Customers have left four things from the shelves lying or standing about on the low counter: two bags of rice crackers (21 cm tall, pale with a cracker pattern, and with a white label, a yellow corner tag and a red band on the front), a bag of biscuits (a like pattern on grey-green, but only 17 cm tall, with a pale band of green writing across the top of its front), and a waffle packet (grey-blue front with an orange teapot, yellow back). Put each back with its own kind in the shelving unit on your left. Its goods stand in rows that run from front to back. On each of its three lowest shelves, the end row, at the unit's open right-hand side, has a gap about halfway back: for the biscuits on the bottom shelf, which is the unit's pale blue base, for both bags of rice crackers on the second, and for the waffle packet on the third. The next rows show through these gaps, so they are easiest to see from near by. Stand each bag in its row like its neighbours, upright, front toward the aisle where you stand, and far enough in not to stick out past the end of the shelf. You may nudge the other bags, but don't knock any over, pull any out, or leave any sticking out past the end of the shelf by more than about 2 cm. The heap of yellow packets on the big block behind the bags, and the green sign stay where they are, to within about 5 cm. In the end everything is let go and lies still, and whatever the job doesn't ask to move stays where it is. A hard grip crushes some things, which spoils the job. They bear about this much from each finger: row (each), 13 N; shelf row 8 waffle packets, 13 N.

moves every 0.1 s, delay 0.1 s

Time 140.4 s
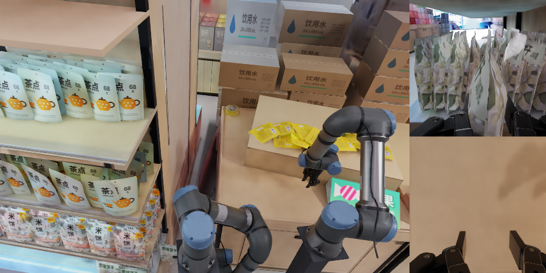C540 R676819522479598496482500598050 L470865430401510509509503600036

L482502502
L483502502
L484501502
L483501502
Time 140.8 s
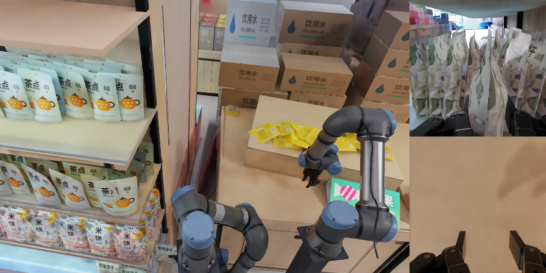C540 R676819522479598496482500598050 L464865431401510509509503600036

L483500502
L482501502
L483500502
L482501502
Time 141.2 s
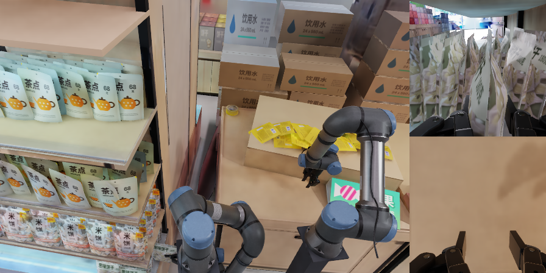C540 R676819522479598496482500598050 L458866432401510509509503600036

L483500502
L488500501
L489500501
L487501501
